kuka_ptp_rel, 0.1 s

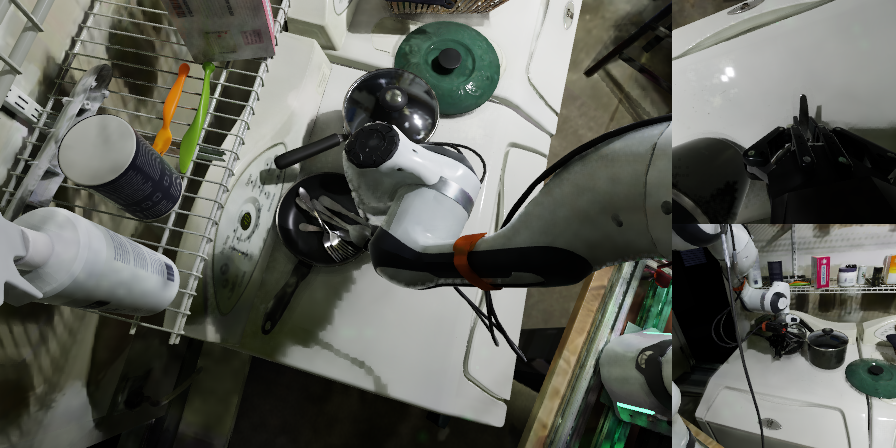R joints 2 23 -1 -120 -1 132 7, 525 12 50, -22 1 -97, 7 100 0, 18. Camera 522 235 843, 13 -23 -96, -87 -50 0

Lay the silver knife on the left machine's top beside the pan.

PTP_REL {A1 -0.39, A2 -0.79, A3 -0.07, A4 -0.36, A5 -0.14, A6 -0.39, A7 -0.40}
GRIP(0.0)
